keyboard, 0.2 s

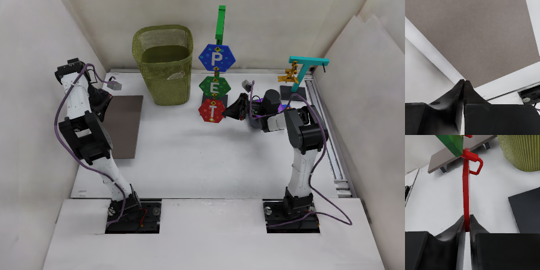R 99 814 586, -99 -1 15, 14 41 90, 6. L -407 778 527, 11 99 13, 87 -3 -50, 0. Camera 943, 0 87 50, 100 0 0

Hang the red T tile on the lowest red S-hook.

R> f3 w2 i1 x6
